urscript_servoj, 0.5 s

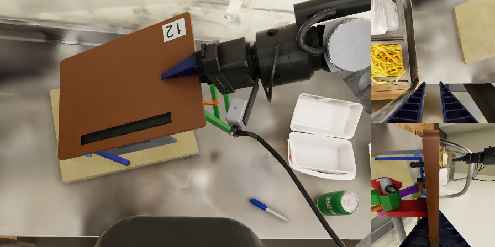R joints -87 -74 53 -93 -144 64 124, 390 -22 402, -8 85 -52, -5 52 86, 9. L joints -84 115 -59 -113 112 90 63, 299 387 308, 17 1 -99, 0 -100 -1, 27. Camera 142 10 878, 32 -13 -94, 1 -99 14
servoj([-1.5162, -1.2829, 0.9302, -1.6319, -2.5091, 1.1087, 2.1665]) # right
rq_move(233) # right
servoj([-1.4716, 1.9986, -1.0283, -1.9771, 1.9476, 1.5658, 1.1069]) # left
rq_move(189) # left

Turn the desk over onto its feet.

servoj([-1.0852, -1.1675, 0.7976, -1.5486, -2.7501, 1.0405, 1.7173]) # right
rq_move(255) # right
rq_move(187) # left
